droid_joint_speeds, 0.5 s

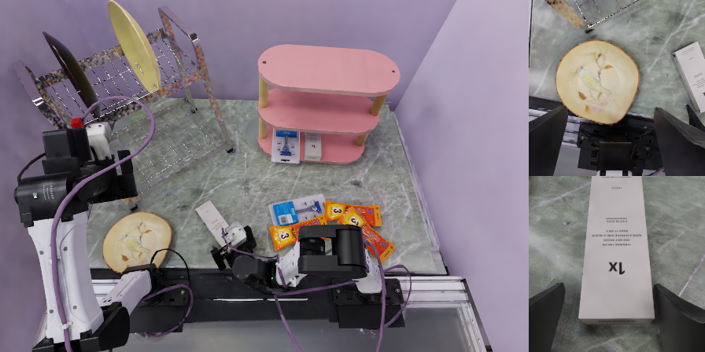R joints 85 117 39 58 47 15, 149 108 31, 78 58 -24, 60 -80 0, 78. L joints 9 57 90 -84 -1 0, 174 337 315, 62 11 -78, 17 -99 0, 77. Camera -172 13 941, 52 -2 -85, -1 -100 2

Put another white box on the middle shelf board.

[0.00, 0.00, -0.01, 0.00, 0.00, 0.00, 0.09, 0.00, 0.00, 0.00, 0.00, 0.00, 0.00, 0.11]
